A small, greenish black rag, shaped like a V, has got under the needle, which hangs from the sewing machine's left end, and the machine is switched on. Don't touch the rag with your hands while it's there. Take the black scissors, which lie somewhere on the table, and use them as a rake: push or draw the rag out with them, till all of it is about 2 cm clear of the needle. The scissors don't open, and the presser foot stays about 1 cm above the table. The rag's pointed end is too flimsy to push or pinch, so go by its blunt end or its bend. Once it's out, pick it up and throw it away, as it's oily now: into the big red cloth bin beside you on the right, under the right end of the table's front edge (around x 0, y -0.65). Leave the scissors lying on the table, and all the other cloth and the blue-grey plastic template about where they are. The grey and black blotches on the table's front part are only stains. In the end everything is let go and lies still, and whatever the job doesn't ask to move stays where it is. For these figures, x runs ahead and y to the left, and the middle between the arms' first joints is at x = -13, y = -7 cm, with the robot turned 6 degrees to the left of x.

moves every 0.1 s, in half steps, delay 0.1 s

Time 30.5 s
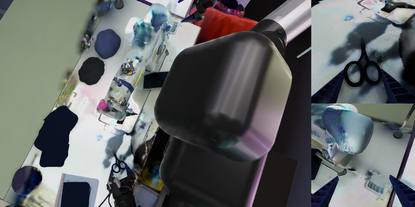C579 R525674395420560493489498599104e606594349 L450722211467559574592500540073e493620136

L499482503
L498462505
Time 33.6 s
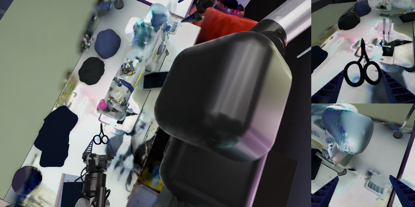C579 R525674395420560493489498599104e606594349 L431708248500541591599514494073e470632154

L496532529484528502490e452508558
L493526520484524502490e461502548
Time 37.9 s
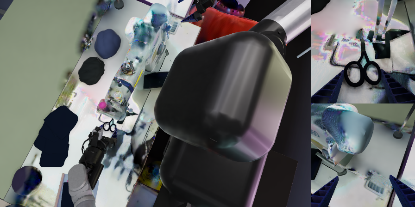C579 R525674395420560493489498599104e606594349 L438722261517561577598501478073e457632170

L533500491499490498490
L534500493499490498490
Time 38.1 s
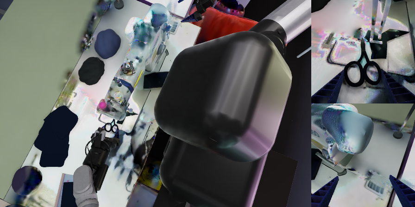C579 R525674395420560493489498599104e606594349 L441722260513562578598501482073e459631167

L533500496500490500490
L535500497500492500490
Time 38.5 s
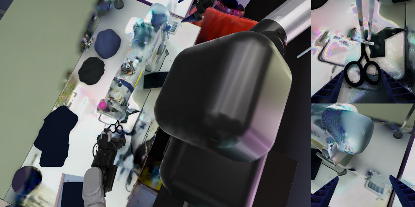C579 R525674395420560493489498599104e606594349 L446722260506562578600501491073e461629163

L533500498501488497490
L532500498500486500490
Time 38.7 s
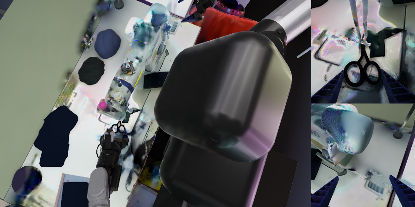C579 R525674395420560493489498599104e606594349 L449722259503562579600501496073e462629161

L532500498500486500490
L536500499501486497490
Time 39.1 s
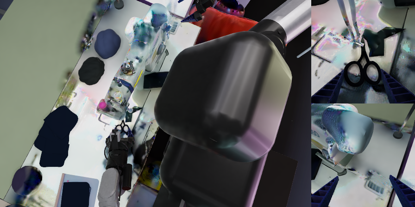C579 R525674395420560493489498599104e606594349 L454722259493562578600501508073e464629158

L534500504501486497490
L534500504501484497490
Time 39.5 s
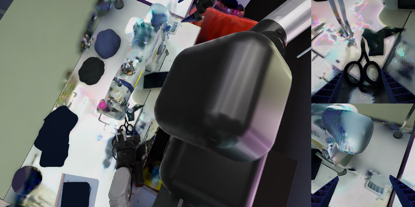C579 R525674395420560493489498599104e606594349 L460722260483561577598501520074e467632157

L533500508499486498490
L533500507499484498490
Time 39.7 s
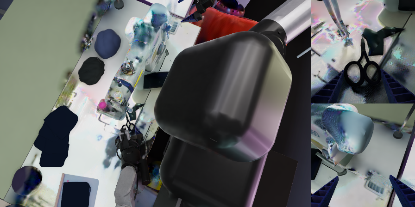C579 R525674395420560493489498599104e606594349 L462722260479562576597502526073e469635157

L530500505501486497490
L527500502502490499490
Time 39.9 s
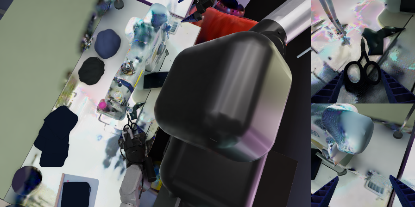C579 R525674395420560493489498599104e606594349 L465722261475562575595501531073e470637158

L512498491
L499498481
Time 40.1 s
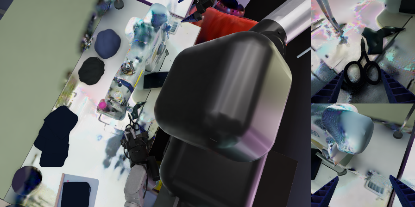C579 R525674395420560493489498599104e606594349 L467722260473561574594501533073e472638157

L490500474502504499490
L492500473502506499490
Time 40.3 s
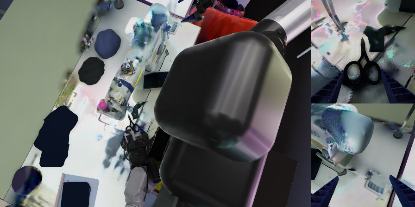C579 R525674395420560493489498599104e606594349 L466721258475560576595500531073e473636155

L488504470500506500490
L490502474500506500490
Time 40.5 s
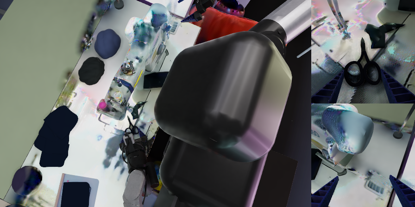C579 R525674395420560493489498599104e606594349 L465721255477560576596500529073e473634153

L487504473499506503490
L489504472501506502490
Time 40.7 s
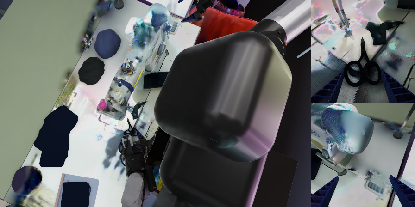C579 R525674395420560493489498599104e606594349 L464721253478560577596501527073e474632151

L493504481500502500524
L497504493498500501524
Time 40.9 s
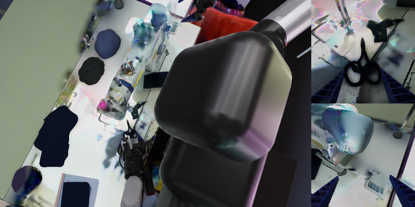C579 R525674395420560493489498599104e606594349 L463722250479560577597501526077e475631150

L500500500500500500519
hold
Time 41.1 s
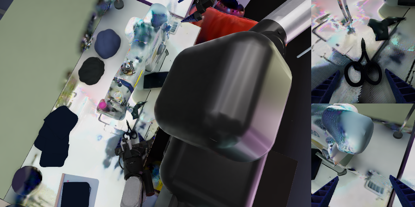C579 R525674395420560493489498599104e606594349 L463722250479560577597501526096e475631150

hold
hold
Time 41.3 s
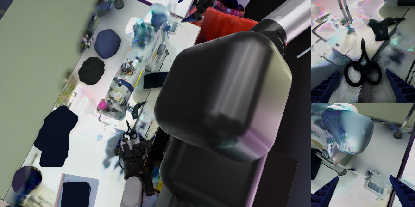C579 R525674395420560493489498599104e606594349 L463722250479560577597501526096e475630149

hold
L499472487
L499444477
L499428460
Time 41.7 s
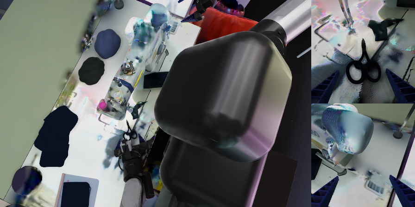C579 R525674395420560493489498599104e606594349 L463716248479560577597501526096e476625147

L500422444
L497422432
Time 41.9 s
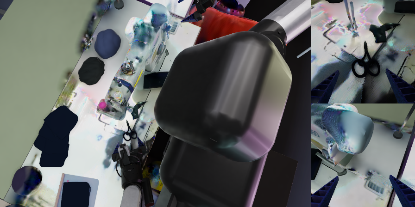C579 R525674395420560493489498599104e606594349 L462708241479560577597501526096e478615143

L496420429
L500456457
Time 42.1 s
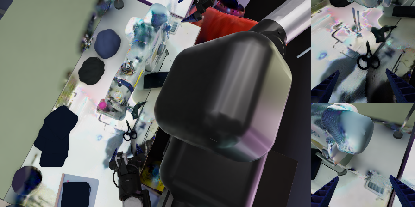C579 R525674395420560493489498599104e606594349 L462700234478560577596501526096e480606140

L503486486e504474499
hold
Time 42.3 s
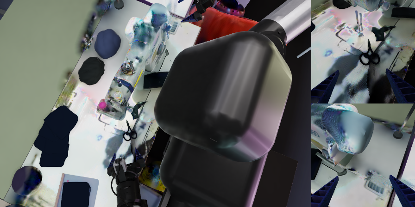C579 R525674395420560493489498599104e606594349 L462698232479560577597501526096e481601139

hold
hold
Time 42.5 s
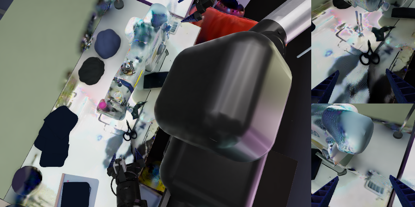C579 R525674395420560493489498599104e606594349 L462698233479560577597501526096e481601139

hold
R503510492e503504497
R511540468497498497500e510514492
R517576429493494494500e519530482
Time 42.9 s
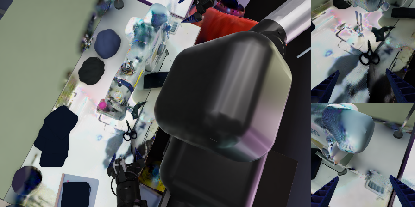C579 R526678393421560492489499599104e607596348 L462698233479560577597501526096e481601139

R515600391491490493500e524546473
R503610353489486498500e527558466
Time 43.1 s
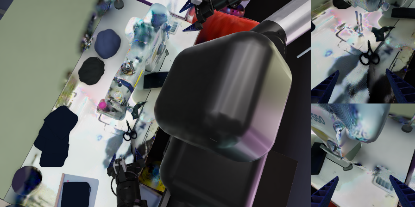C579 R529689382423563487485502599104e609601345 L462698233479560577597501526096e481601139

R482604322486482503500e523568461
R458586299485480510500e518574459
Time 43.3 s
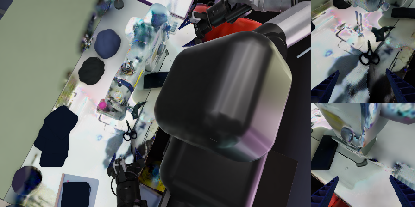C579 R528700364424562480479506598104e612607341 L462698233479560577597501526096e481601139

R432554288486478518500e512578459
R420524289487478522500e505576457
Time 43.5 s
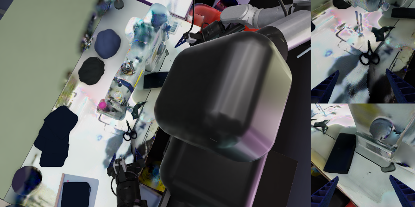C579 R522707342423557471471509595104e613615337 L462698233479560577597501526096e481601139

R413492306489480526500e498570462
R419472336491482527500e494560468
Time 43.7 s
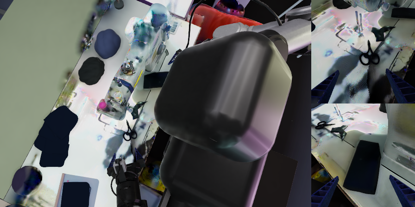C579 R513708321421548463463509592104e613622333 L462698233479560577597501526096e481601139

R435464377492488523500e492546475
R460472430495494515500e494528485
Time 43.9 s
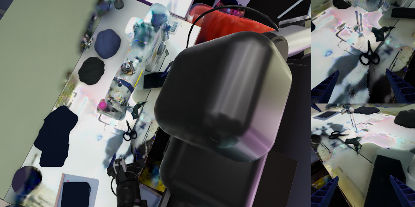C579 R506704308419540458458509590104e613627330 L462698233479560577597501526096e481601139

R483488474498496507500e498510494
R496498495
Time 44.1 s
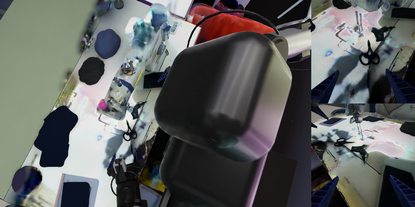C579 R504702305418538457456508590104e612629329 L462698233479560577597501526096e481601139

hold
hold
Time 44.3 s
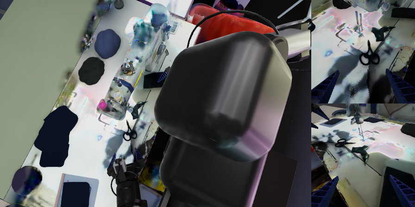C579 R504702305418538457456508590104e612629329 L462698233479560577597501526096e481601139

hold
R489500498501502502500e497504503
R460498496500506506500e484522508
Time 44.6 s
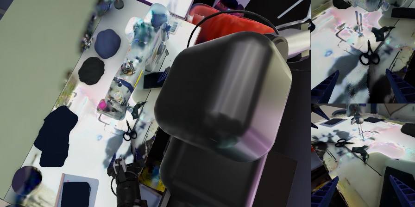C579 R503703305418537457457507590104e612630329 L462698233479560577597501526096e481601139

R429496489498510511500e469542514
R407498481497514514500e453560518
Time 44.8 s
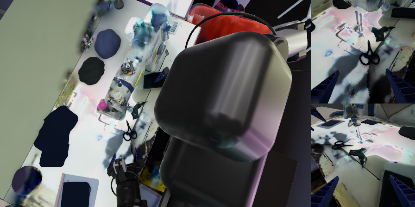C579 R496702304415534461460506591104e609634331 L462698233479560577597501526096e481601139

R397508467495512510500e438568522
R401520451497508503500e422570526
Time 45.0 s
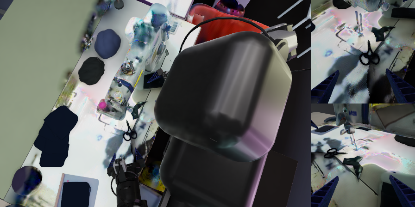C579 R485703301411530465465505593104e602641333 L462698233479560577597501526096e481601139

R412532435503502497500e414564527
R433542421505494491500e409556525
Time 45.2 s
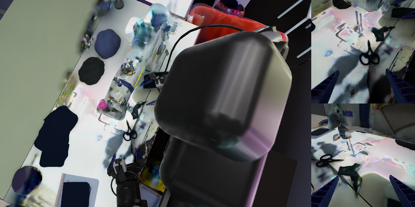C579 R476706296411531467467505594104e594648336 L462698233479560577597501526096e481601139

R453546419510488487500e412544522
R474546428512486487500e421532518
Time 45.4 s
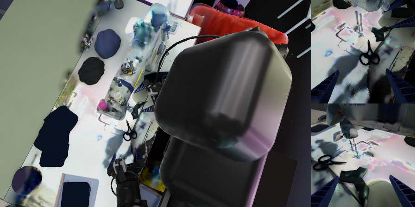C579 R470712288414537465463502593104e585652338 L462698233479560577597501526096e481601139

R488538442510486487500e439520513
R497526465507490491500e462512508
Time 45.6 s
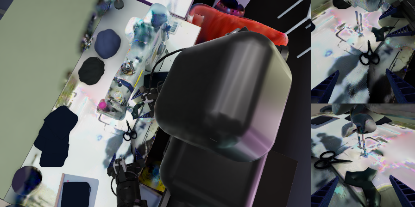C579 R469716281418542462459501591104e578655339 L462698233479560577597501526096e481601139

R499510486503496497500e486504503
R501504497
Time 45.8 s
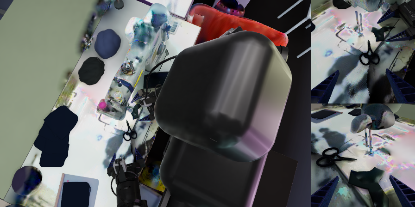C579 R469717279419544461457500590104e576655340 L462698233479560577597501526096e481601139

hold
hold
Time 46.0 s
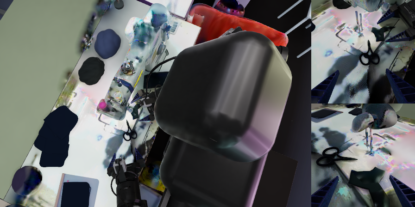C579 R469717280419544461457500590104e576656340 L462698233479560577597501526096e481601139

hold
R501504502500500500491
R501506502500500500491
R501506504500500500495
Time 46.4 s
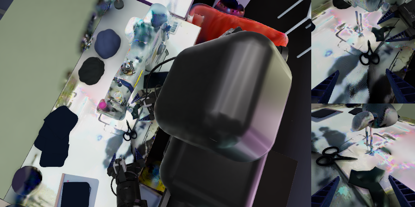C579 R469718280419544461457500590096e576656340 L462698233479560577597501526096e481601139

R503506503
R503506503
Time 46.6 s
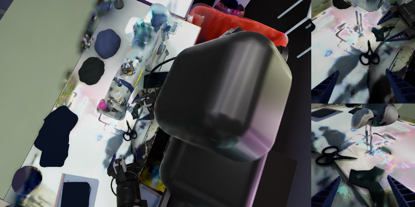C579 R469718280419544461457499590096e576656340 L462698233479560577597501526096e481601139

R501506504
R501506502
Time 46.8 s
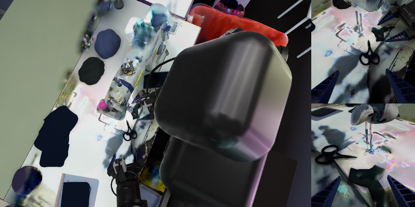C579 R469719280419544461457500590096e576656339 L462698233479560577597501526096e481601139

R501506502
R501506502
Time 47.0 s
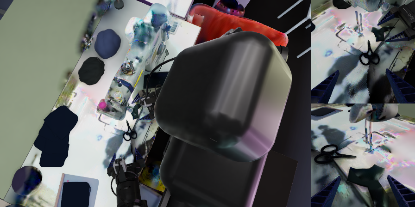C579 R469719280419544461457500590096e576656339 L462698233479560577597501526096e481601139

R501508502
R502508499
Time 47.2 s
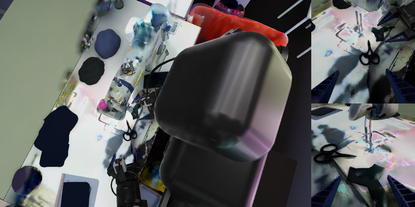C579 R469720280419544461457500590096e576656339 L462698233479560577597501526096e481601139

R503508501
R501508502
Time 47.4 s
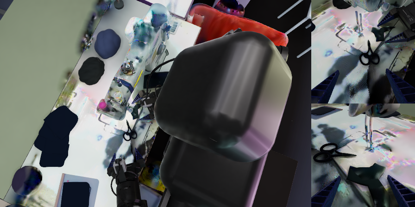C579 R469721280419544461457500590096e576656338 L462698233479560577597501526096e481601139

R501508502
R500504500
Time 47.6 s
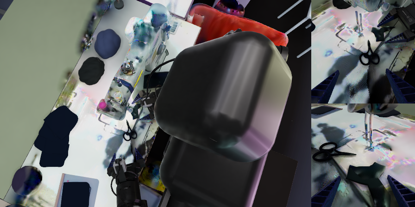C579 R469721280419544461457500590096e576657338 L462698233479560577597501526096e481601139

R500504500
R500506500
